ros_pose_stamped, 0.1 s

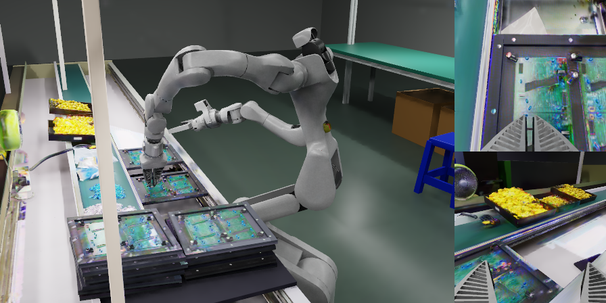R 512 -250 108, 94 -4 -33, -4 -100 2, 118. L 393 212 19, 26 -30 -92, -76 -65 -1, 7. Base. Camera -536 1758 806, 34 -87 -34, -93 -36 0
right_pose: {position: {x: 0.5124, y: -0.2500, z: 0.1076}, orientation: {x: 0.815, y: -0.010, z: 0.579, w: 0.019}}
right_gripper: {position: 0.1176}
left_pose: {position: {x: 0.3926, y: 0.2118, z: 0.0193}, orientation: {x: 0.890, y: -0.409, z: 0.184, w: 0.082}}
left_gripper: {position: 0.0070}
base: {forward: 0.0000, left: 0.0000, turn_left: 0.000}

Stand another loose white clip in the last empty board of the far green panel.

right_pose: {position: {x: 0.5123, y: -0.2500, z: 0.1079}, orientation: {x: 0.815, y: -0.009, z: 0.579, w: 0.019}}
left_pose: {position: {x: 0.3849, y: 0.2287, z: 0.0202}, orientation: {x: 0.886, y: -0.408, z: 0.201, w: 0.089}}
left_gripper: {position: 0.0000}
